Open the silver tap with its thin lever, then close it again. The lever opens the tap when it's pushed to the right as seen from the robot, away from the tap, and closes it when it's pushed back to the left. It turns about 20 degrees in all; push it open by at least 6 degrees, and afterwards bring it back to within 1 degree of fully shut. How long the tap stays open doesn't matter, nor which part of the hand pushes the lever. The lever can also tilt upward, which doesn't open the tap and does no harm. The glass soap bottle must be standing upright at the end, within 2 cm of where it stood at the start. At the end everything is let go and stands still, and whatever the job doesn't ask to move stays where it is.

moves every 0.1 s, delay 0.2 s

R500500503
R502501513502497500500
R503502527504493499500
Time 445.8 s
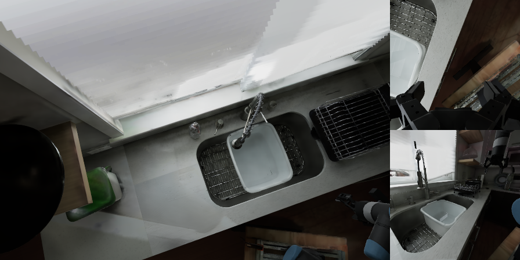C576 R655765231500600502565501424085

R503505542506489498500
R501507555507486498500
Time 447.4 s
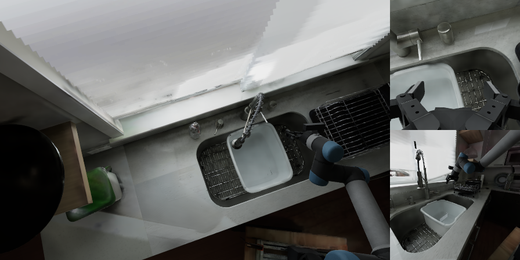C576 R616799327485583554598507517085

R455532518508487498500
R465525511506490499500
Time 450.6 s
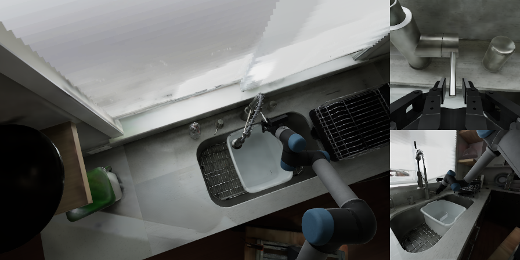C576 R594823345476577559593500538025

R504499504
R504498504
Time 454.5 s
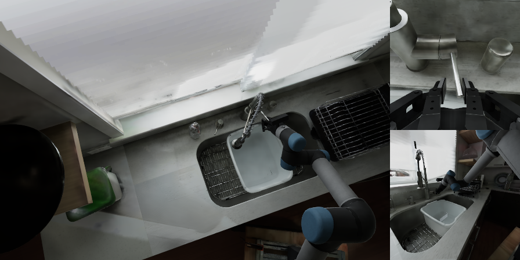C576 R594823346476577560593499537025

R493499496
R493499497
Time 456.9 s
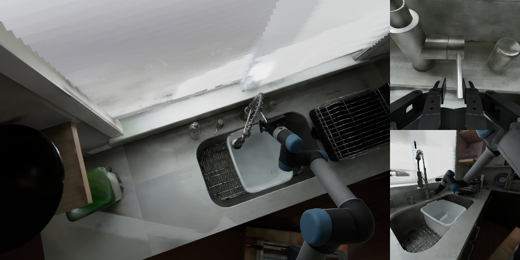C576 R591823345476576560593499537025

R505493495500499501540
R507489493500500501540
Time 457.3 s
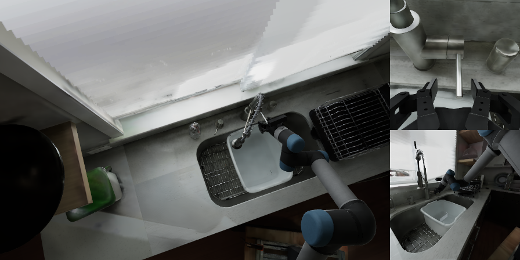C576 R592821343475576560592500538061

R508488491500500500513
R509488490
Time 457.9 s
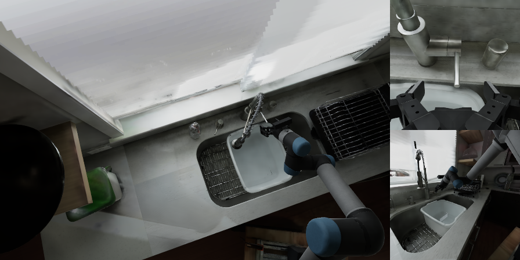C576 R594815339475577559592501538085

R507487490
R507487491
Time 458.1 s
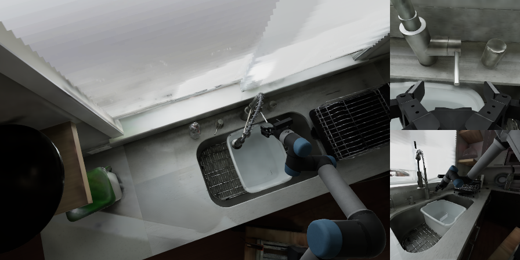C576 R595813337475576559592500538085

R507489491
R505493494
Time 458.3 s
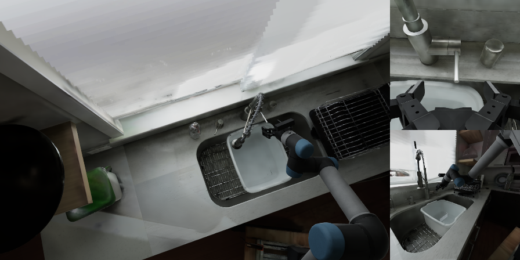C576 R596810335475576559592500538085

R503498497
R502500500
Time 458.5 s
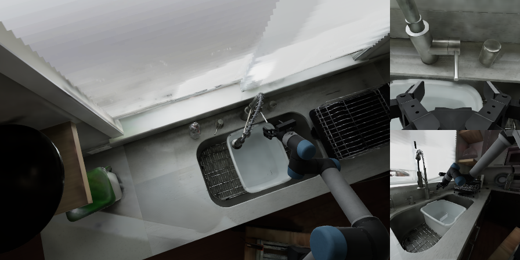C576 R597809334475576559592500538085

R502501500
R502501500
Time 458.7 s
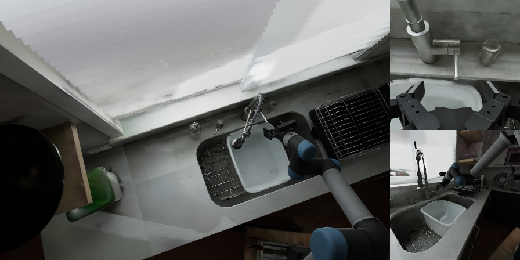C576 R597809334475577559592500538085

hold
hold
hold
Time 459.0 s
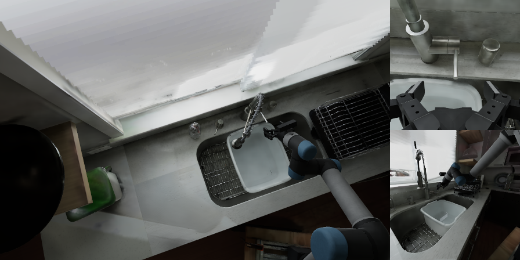C576 R597809334475577559592500538085

hold
hold
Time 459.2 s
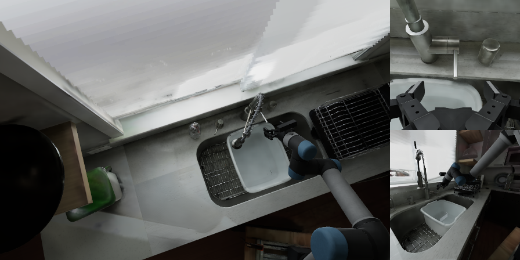C576 R597809334475577559592500538085

hold
hold
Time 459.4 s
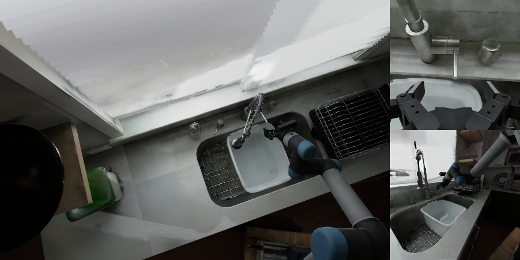C576 R597809334475577559592500538085

hold
hold
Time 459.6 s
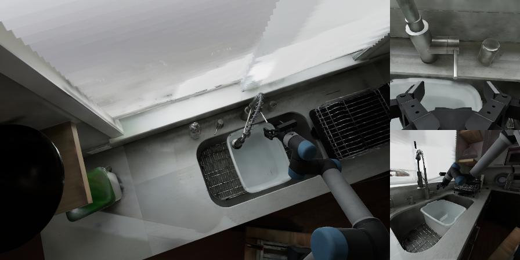C576 R597809334475577559592500538085

hold
hold
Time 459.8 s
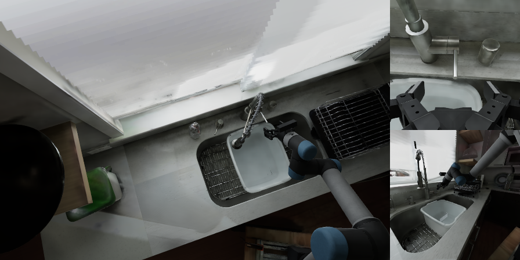C576 R597809334475577559592500538085

hold
hold
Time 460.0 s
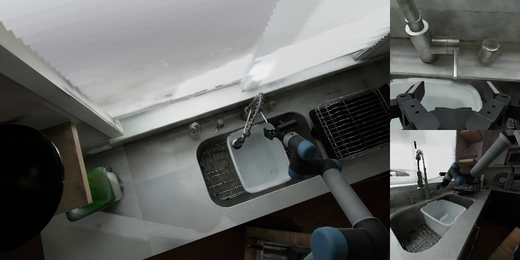C576 R597809334475577559592500538085

done
